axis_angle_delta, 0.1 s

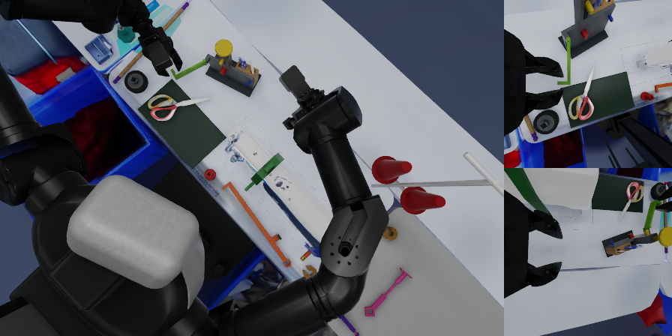R 526 -10 170, 8 24 -97, 99 -9 6, 61. L 351 392 102, -8 -24 -97, -95 30 0, 30. Camera 263 -78 1104, 5 5 -100, 71 -70 0

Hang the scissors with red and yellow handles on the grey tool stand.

right position: 0.0 0.0 0.0; gripper: 6.2
left position: 0.3 0.6 2.3; rotation: -0.39 -0.56 0.73 0.7; gripper: 3.1
